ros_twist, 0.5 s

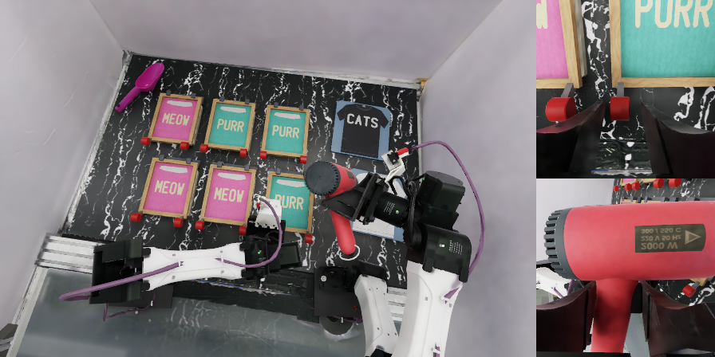R 173 -186 282, 48 79 -38, 16 -50 -85, 54. L 119 -41 56, 61 -6 -79, -8 -100 1, 48. Camera 38 -43 856, 30 0 -95, 4 -100 1

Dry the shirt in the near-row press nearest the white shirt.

right_twist: {linear: {x: 0.000, y: 0.000, z: 0.000}, angular: {x: 0.00, y: 0.00, z: 0.00}}
right_gripper: {position: 0.035}
left_twist: {linear: {x: 0.000, y: -0.001, z: 0.002}, angular: {x: 0.00, y: 0.00, z: 0.00}}
left_gripper: {position: 0.048}
